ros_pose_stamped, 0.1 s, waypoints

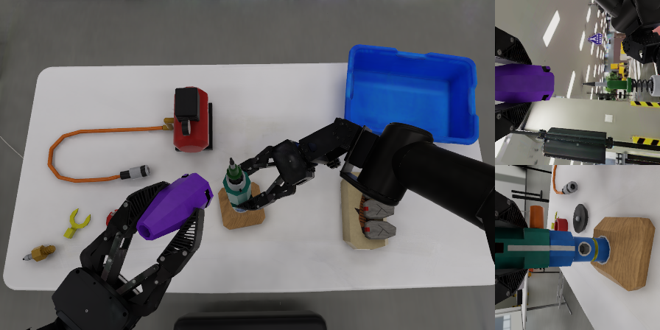R 432 24 167, -33 80 -50, -92 -39 0, 46. L 364 78 472, 79 -60 12, 61 79 -3, 44. Camera 302 -1 849, 27 1 -96, 0 -100 -1
right_pose: {position: {x: 0.4323, y: 0.0238, z: 0.1668}, orientation: {x: -0.722, y: 0.480, z: 0.415, w: 0.276}}
right_gripper: {position: 0.0459}
left_pose: {position: {x: 0.3639, y: 0.0784, z: 0.4722}, orientation: {x: 0.205, y: 0.631, z: -0.249, w: 0.706}}
left_gripper: {position: 0.0438}

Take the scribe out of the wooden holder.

right_pose: {position: {x: 0.4323, y: 0.0238, z: 0.1668}, orientation: {x: -0.725, y: 0.477, z: 0.416, w: 0.271}}
right_gripper: {position: 0.0350}
left_pose: {position: {x: 0.3994, y: 0.0511, z: 0.4693}, orientation: {x: 0.194, y: 0.785, z: -0.174, w: 0.562}}
left_gripper: {position: 0.0330}
